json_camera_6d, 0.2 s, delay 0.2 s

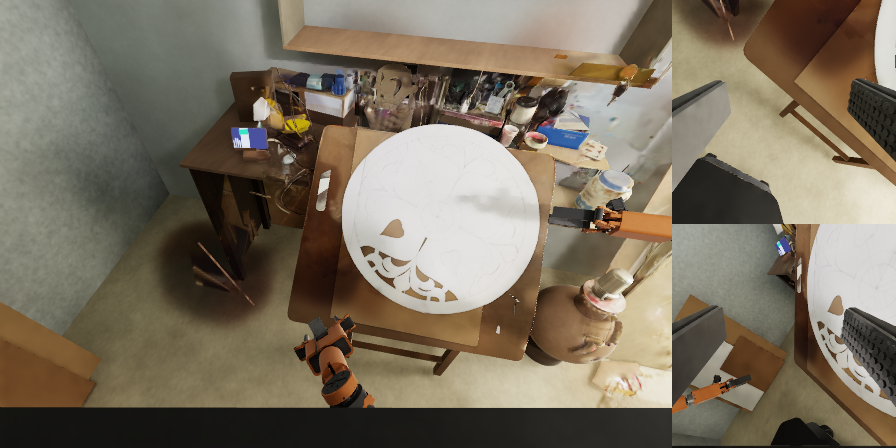R 470 -19 700, -85 -17 50, 47 17 87, 73. L -32 252 768, -11 8 99, 85 -50 14, 73. Base. Camera 789, 1 -66 -75
{"right": {"position": [0.470, -0.019, 0.700], "rotation": [0.228, -0.972, 0.062, 0.473, 0.166, 0.866], "gripper": 0.073}, "left": {"position": [-0.032, 0.252, 0.768], "rotation": [-0.510, -0.860, 0.008, 0.853, -0.504, 0.137], "gripper": 0.073}, "base": [0.000, 0.000, 0.000]}

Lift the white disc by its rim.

{"right": {"position": [0.470, -0.019, 0.700], "rotation": [0.228, -0.972, 0.063, 0.472, 0.167, 0.865], "gripper": 0.073}, "left": {"position": [-0.032, 0.252, 0.768], "rotation": [-0.509, -0.861, 0.007, 0.853, -0.503, 0.136], "gripper": 0.073}, "base": [0.013, -0.015, 0.015]}
